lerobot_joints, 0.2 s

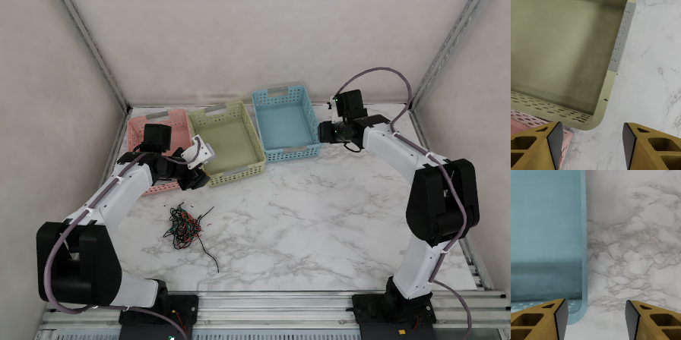R joints 16 109 85 -27 4 7, 496 -189 130, 62 8 -78, 11 -99 -2, 41. L joints -3 85 59 -34 25 48, 353 205 134, 42 -47 -77, -83 -55 -12, 41. Camera -94 39 834, 54 1 -84, 0 -100 -2
{"right_j1.pos": 15.7, "right_j2.pos": 109.2, "right_j3.pos": 85.3, "right_j4.pos": -27.5, "right_j5.pos": 3.9, "right_j6.pos": 6.6, "right_grip.pos": 44, "left_j1.pos": -3.2, "left_j2.pos": 84.7, "left_j3.pos": 59.5, "left_j4.pos": -34.0, "left_j5.pos": 25.0, "left_j6.pos": 47.6, "left_grip.pos": 44}

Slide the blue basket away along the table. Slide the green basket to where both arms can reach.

{"right_j1.pos": 16.0, "right_j2.pos": 112.5, "right_j3.pos": 91.1, "right_j4.pos": -32.8, "right_j5.pos": 2.2, "right_j6.pos": 7.1, "right_grip.pos": 43, "left_j1.pos": -5.0, "left_j2.pos": 88.3, "left_j3.pos": 64.9, "left_j4.pos": -41.6, "left_j5.pos": 27.9, "left_j6.pos": 54.6, "left_grip.pos": 43}
